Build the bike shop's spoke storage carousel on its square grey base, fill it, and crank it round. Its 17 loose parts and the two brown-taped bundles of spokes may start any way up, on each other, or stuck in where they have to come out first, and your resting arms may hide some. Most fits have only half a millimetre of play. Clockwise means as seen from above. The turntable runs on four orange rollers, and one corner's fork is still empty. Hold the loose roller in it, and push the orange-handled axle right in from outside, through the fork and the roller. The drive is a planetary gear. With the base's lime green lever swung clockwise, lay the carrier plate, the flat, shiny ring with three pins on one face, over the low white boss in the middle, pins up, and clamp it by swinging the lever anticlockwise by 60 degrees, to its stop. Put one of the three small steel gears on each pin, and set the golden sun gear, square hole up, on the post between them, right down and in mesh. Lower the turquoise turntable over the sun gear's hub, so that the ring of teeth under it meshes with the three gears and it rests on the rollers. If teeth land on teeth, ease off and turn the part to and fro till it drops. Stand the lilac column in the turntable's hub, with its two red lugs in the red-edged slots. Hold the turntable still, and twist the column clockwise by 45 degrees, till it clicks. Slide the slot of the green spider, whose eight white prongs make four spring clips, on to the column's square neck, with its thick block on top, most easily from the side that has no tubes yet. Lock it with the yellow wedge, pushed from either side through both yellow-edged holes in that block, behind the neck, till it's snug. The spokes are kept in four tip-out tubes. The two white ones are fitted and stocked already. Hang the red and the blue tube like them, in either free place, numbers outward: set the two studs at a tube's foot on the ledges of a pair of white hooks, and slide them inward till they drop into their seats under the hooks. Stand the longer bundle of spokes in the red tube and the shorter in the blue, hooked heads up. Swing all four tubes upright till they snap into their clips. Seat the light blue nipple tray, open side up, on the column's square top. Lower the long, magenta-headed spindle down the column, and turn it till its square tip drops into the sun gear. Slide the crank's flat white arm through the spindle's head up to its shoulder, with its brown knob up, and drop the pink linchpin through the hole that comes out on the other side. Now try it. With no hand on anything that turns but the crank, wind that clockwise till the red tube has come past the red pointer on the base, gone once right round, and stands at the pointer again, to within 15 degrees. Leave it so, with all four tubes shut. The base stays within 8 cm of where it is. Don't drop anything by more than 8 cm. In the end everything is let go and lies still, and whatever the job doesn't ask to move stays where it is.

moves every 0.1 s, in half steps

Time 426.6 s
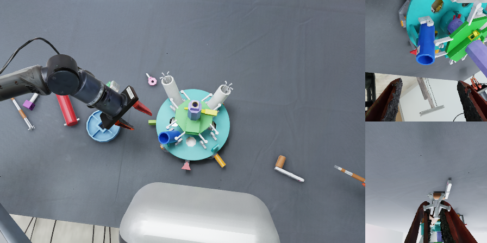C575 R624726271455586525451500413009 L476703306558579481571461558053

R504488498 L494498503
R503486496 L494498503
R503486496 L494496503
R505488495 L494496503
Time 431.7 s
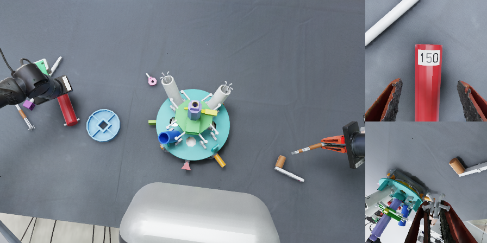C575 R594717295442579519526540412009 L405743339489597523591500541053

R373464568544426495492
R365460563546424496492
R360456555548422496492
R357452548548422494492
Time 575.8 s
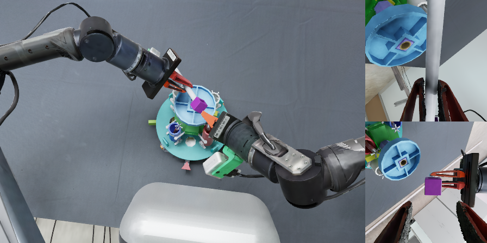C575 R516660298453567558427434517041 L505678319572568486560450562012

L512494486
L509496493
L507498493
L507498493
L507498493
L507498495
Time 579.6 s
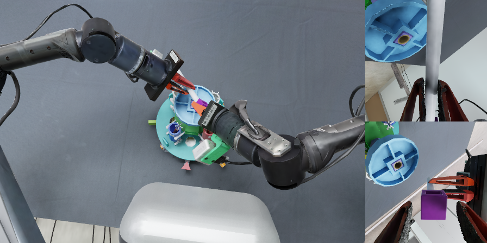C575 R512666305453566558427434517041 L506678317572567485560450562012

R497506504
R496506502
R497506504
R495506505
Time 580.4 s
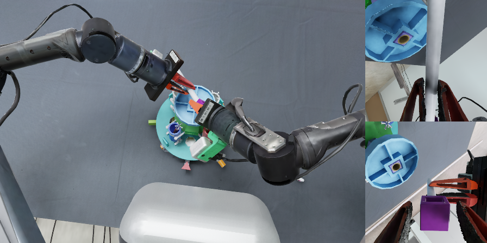C575 R510669307453566558427434517041 L506678317572567485560450562012

R497506504
R498502502
hold
hold
hold
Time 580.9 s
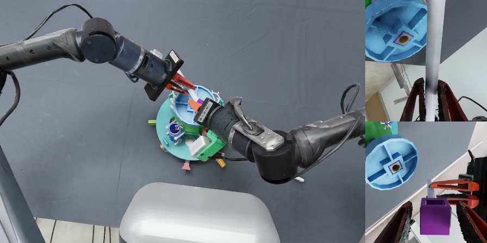C575 R510669307453566558427434517041 L506678317572567485560450562012

R500500500500500500468
R500500500500500500468
R500500500500500500481
R498500500500500500487
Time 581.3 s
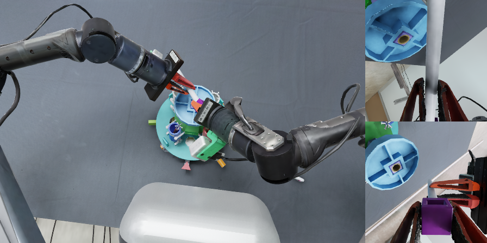C575 R510669307453567558427434517024 L506678317572567485560450562012

R498500500500500500487
R498500500500500500487
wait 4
L500500500500500500515
L500500500500500500515
L500500500500500500512
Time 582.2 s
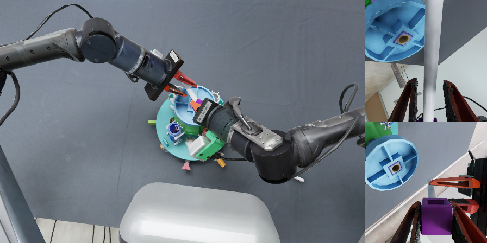C575 R510669307453567558427434517024 L506678317572567485560450562024

hold
hold
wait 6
L482484504
L465466506
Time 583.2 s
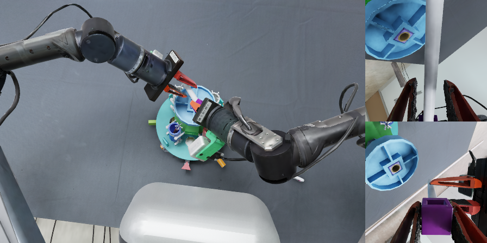C575 R510669307453567558427434517024 L506676317572567483561450562025

L469470510
L479484513
L491498509
L495500507
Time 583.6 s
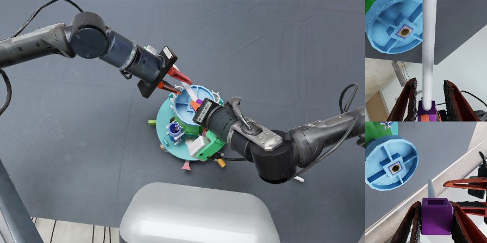C575 R510669307453567558427434517024 L503673317572567484560449562025

L495500507
L495500505
L496500502
hold
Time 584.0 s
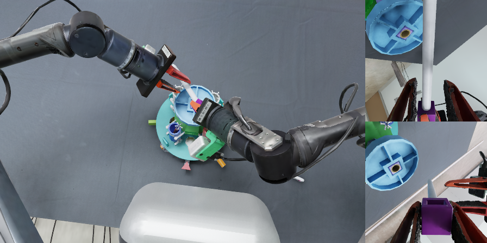C575 R510669307453567558427434517024 L503673318572567485560449562025

hold
hold
R500488500490506501490 L488498499504508498507
R500478500480512500490 L476496499508518497507
R498466504480516498490 L470496502507518495500
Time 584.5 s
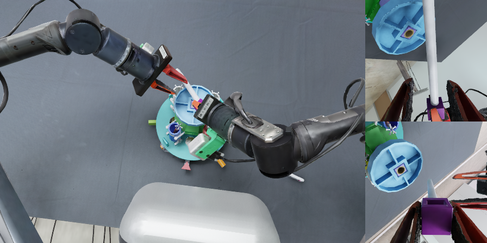C575 R511668307456572554428436528024 L500672317572567481564446555031

R495460505482514498490 L470496502507518495500
R490462501480514498490 L470496500507518495500
R492464503480514500490 L472496499507518495500
R492466503480514500490 L472496501507518495500
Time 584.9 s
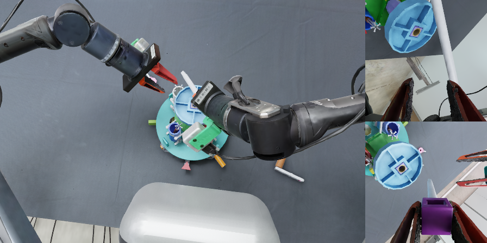C575 R511662308462580546432442545024 L494671317571565475569441541031

R494466503478514499490 L470496502509520495500
R492466501480514498490 L472496499509518495500
R490466501480514500490 L472496499507518495500
R492468501480514498490 L470496500507520495500
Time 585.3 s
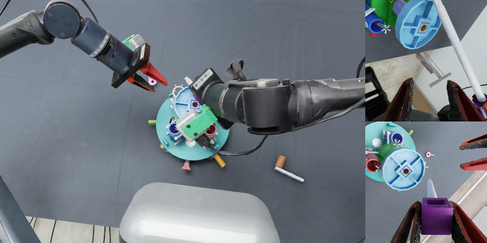C575 R510657308466586538437449559024 L489671317570565469572436529031

R494468503480514498490 L472494501507518495500
R494468501480514498490 L472494499507518495500
R494468499478516499490 L472494499509520495500
R494468499478514499490 L472494501509518495500
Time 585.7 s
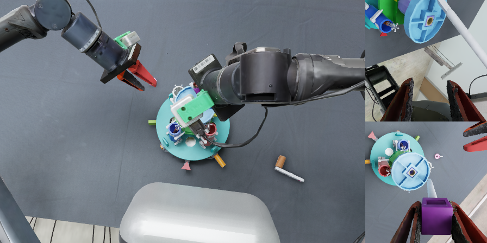C575 R510651308471592526445461574024 L482670316567564462572432512031

R492468501478514499490 L472494501509518495500
R492468501478514499490 L472494499509520495500
R492470499478514499490 L474494499507518495500
R490474501478514499490 L474492501507518495500
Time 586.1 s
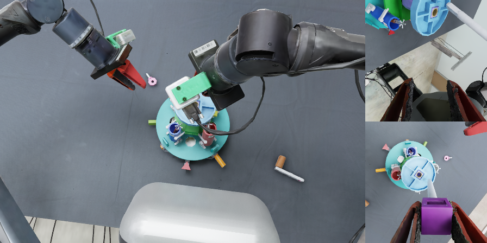C575 R510646309473595514453474585024 L477670316564564457570429498031

R488480503480512498490 L474492501509518495500
R487484506482510500490 L478492501509516495500
R488490501486508500490 L484494500506512497500
R488496503486508500490 L484494500506512497500
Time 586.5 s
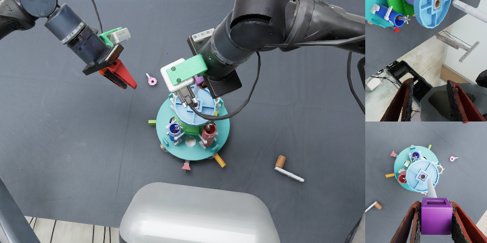C575 R509642311474596507460483590024 L472669316561565454567427487031

R487500506484508498490 L484494500506512497500
R485502510484508500490 L486494500506512497500
R485504508486506500490 L488494499506512497500
R486504504486506500490 L490496499506510497500
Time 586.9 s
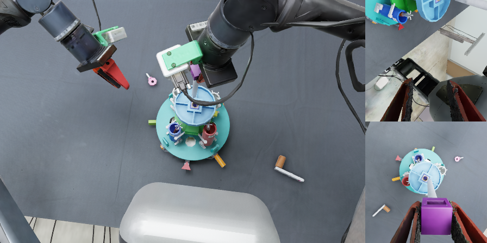C575 R508642313475597500465491593024 L468668316558565451565427479031

R488502501490504499490 L494496499504508498500
R492504499492502499490 L494496499504508498500
R494504499494500501490 L494496501504508498500
R494504499494502501490 L494496501504506500500
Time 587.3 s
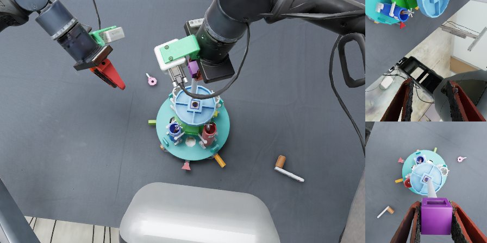C575 R508642314475597497468495594024 L466668316557565450562426474031

R494502499 L496496498504506500500
R494502497 L496496498504508500500
R494504497494500501490 L494496501504508500500
R496504497494500501490 L496496500504506498500
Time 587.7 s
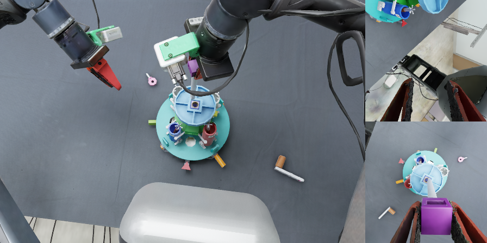C575 R507642315475597495469496595024 L465668315555566449560426470031

R496504498494502499490 L498496500504506498500
R496502497 L496496498502506500500
R494502497 L496496500502506500500
R493502495 L500496500504506500500
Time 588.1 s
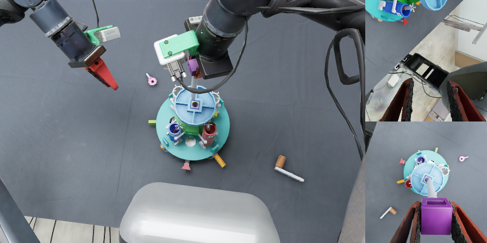C575 R507643316475597494469498595024 L463668315554566448559426468031

R498504496 L502496500
R500506496 L500496498502506500500
R500508498 L500498498502506500500
R500506498
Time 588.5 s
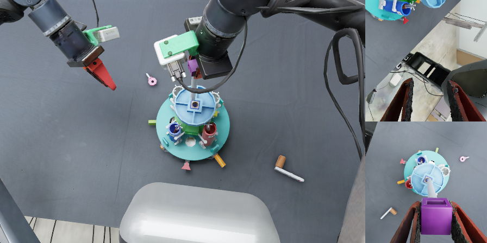C575 R507643316475597494469498595024 L462667315553566447558426466031

R500504496 L504498500
R498502496 L504498500
L504498500
L504498500
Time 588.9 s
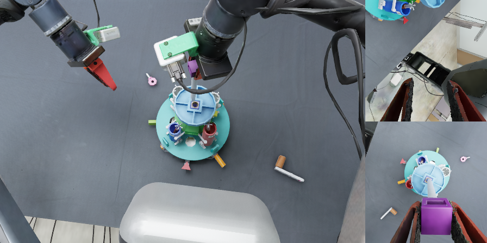C575 R507644315475597493469499595024 L462667315553566447557426465031

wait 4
R502504498
R504508498
R504512500
R504510502
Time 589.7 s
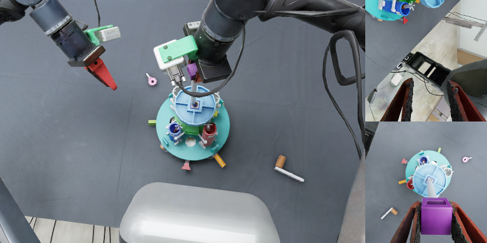C575 R507646315476597492468500595024 L463667315553566447557426465031

R506508503
R506506503
R506506503
R504508502
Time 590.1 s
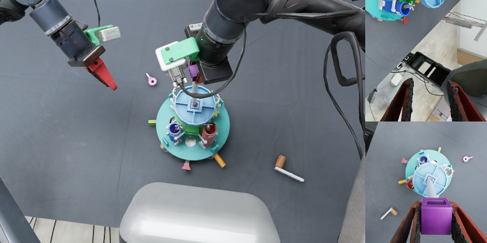C575 R508647315476597492468500595024 L463667315553566447557426465031

R504508502
R504508503
R506508503
R506508503
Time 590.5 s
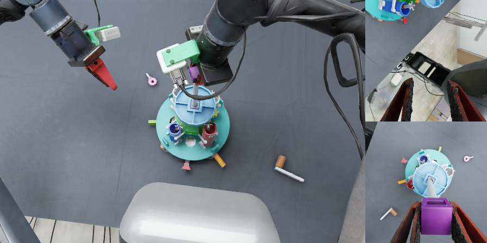C575 R508649314476597492468500595024 L463667315553566447557426465031

R506506501
R504506502
R504504503
R504502503
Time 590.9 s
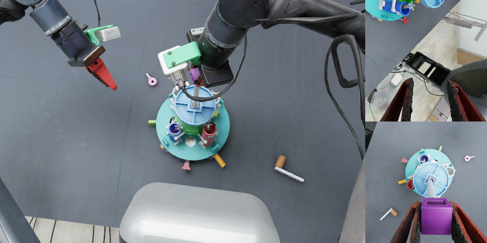C575 R509650314476597492468500595024 L463667315553566447557426465031

R502500504
R502498504
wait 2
R503500506
R503502508
R503502506
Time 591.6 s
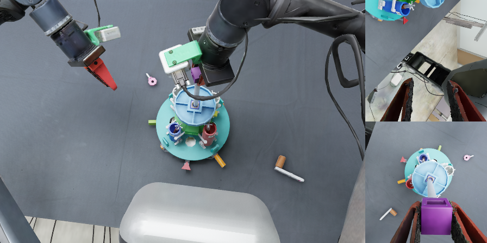C575 R509650315476597493469499595024 L463667315553566447557426465031

R502506504
R502506502
R502508502
R500506500
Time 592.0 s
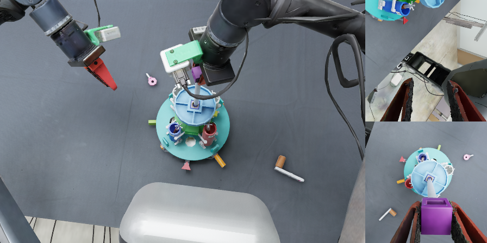C575 R509651316476597493469499595024 L463667315553566447557426465031

R500506500
R500508500
R500510500
R500506500
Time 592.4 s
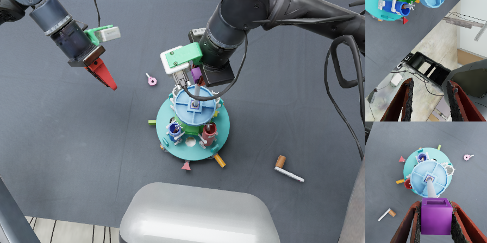C575 R509652316476597493469499595024 L463667315553566447557426465031

R500506500
R500506500
R500510500
R502510500
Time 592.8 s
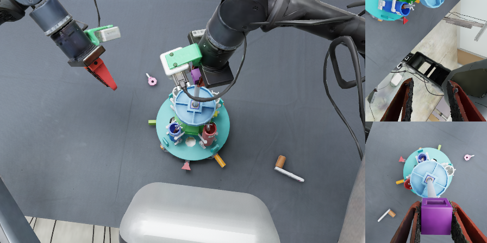C575 R509654316476597493469499595024 L463667315553566447557426465031

R502510500
R502506500
R500506500
R500506500
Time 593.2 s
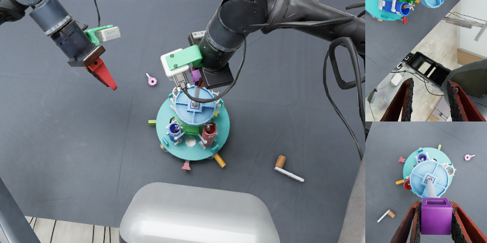C575 R509655316475597493469499595024 L463667315553566447557426465031

R500508500
R500508500
R500510500498500500490
R500506500
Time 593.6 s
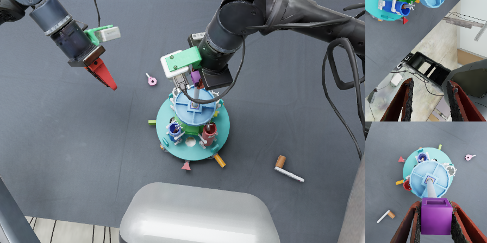C575 R509656316475597492469500595024 L463667315553566447557426465031

R500506500
R500508498
R500510500
R500510500
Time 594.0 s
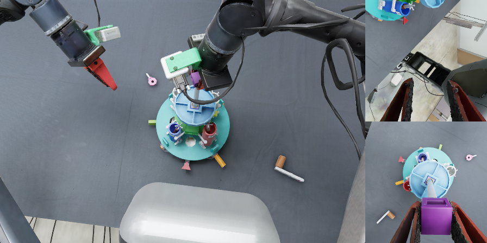C575 R509658316475597492469500595024 L463667315553566447557426465031

R500508500
R500506498
R500506498
R500508500
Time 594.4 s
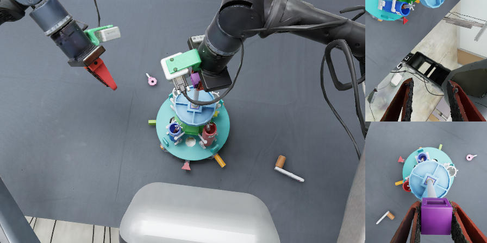C575 R509659316475597492469500595024 L463667315553566447557426465031

R500508500
R500510498
R500510498
R500506498
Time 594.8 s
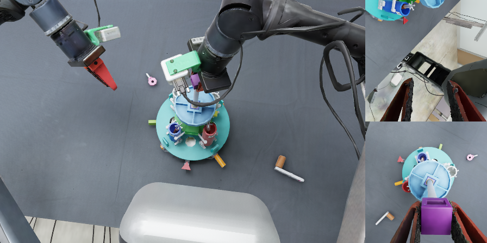C575 R509660316475597492469500595024 L463667315553566447557426465031

hold
hold
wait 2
R500512500
R500524500
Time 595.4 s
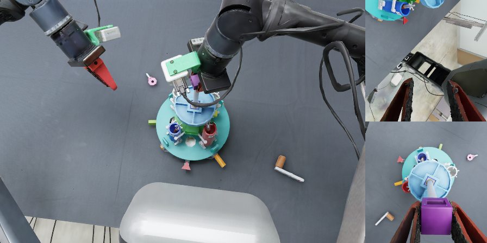C575 R509661316475597492469500595024 L463667315553566447557426465031

R500532500
R500534498
R500534498
R500534498
